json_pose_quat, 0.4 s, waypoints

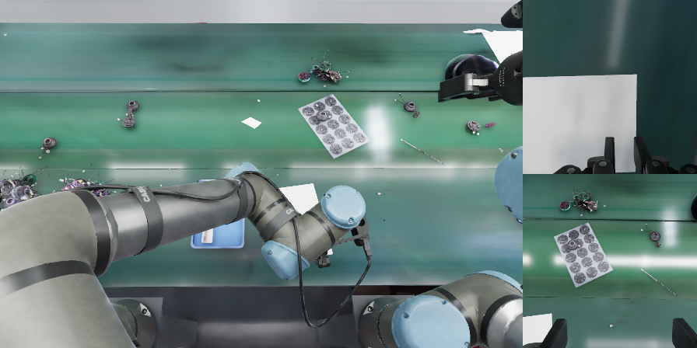R 375 -372 433, 49 1 -87, 2 -100 0, 88. L 196 -144 50, 0 0 -100, -99 -15 0, 20. Camera -2 2 872, 45 -1 -89, -1 -100 1
{"right": {"position": [0.375, -0.372, 0.433], "rotation": [0.003, -0.968, -0.011, -0.251], "gripper": 0.088}, "left": {"position": [0.196, -0.144, 0.050], "rotation": [0.001, 0.760, -0.650, -0.002], "gripper": 0.020}}

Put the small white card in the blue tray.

{"left": {"position": [0.347, -0.140, 0.044], "rotation": [0.093, 0.662, -0.743, -0.031]}}
